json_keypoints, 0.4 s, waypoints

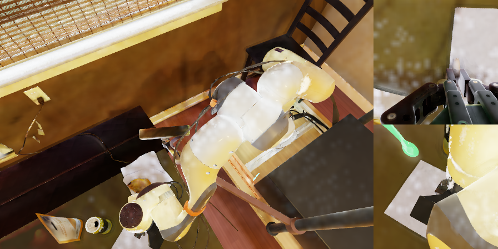R 704 74 15, 0 -1 -100, 88 47 -1, 9. Camera 607 214 1040, -25 -38 -89, -83 56 0
{"arm": {"points": [703.8, 75.3, 135.3, 690.8, 66.7, 15.5, 716.2, 80.3, 15.2]}}

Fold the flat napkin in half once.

{"arm": {"points": [705.4, 73.9, 217.3, 694.9, 69.8, 97.4, 713.1, 79.0, 97.3]}}
